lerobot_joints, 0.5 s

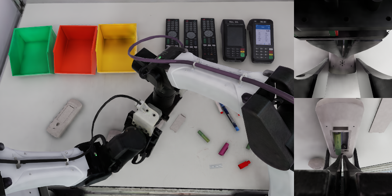R joints 46 121 91 -62 -9 81, 223 15 40, -13 9 -99, -57 -82 0, 2. L joints -63 89 24 27 -23 -16, 203 32 21, 68 -47 -56, -57 -82 -1, 49. Camera 1 3 703, 42 4 -91, 2 -100 -4
{"right_j1.pos": 46.4, "right_j2.pos": 120.5, "right_j3.pos": 90.6, "right_j4.pos": -61.8, "right_j5.pos": -9.1, "right_j6.pos": 80.7, "right_grip.pos": 2, "left_j1.pos": -62.9, "left_j2.pos": 88.5, "left_j3.pos": 23.6, "left_j4.pos": 26.6, "left_j5.pos": -23.2, "left_j6.pos": -16.1, "left_grip.pos": 56}

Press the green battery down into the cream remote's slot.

{"right_j1.pos": 47.1, "right_j2.pos": 120.3, "right_j3.pos": 89.8, "right_j4.pos": -60.2, "right_j5.pos": -8.8, "right_j6.pos": 82.0, "right_grip.pos": 2, "left_j1.pos": -62.9, "left_j2.pos": 88.5, "left_j3.pos": 23.6, "left_j4.pos": 26.6, "left_j5.pos": -23.2, "left_j6.pos": -16.1, "left_grip.pos": 34}
